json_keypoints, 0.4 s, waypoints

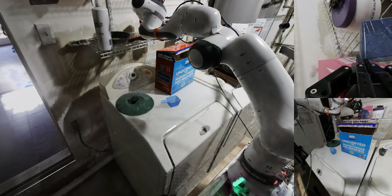R 902 -173 398, 57 -69 -44, -40 22 -89, 3. Camera 13 518 566, 65 -48 -58, -59 -81 1
{"arm": {"points": [833.2, -90.3, 450.0, 906.7, -176.1, 408.0, 897.3, -170.8, 387.2]}}

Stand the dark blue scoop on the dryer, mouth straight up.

{"arm": {"points": [829.8, -93.6, 477.0, 902.4, -179.0, 432.8, 894.3, -174.3, 415.1]}}
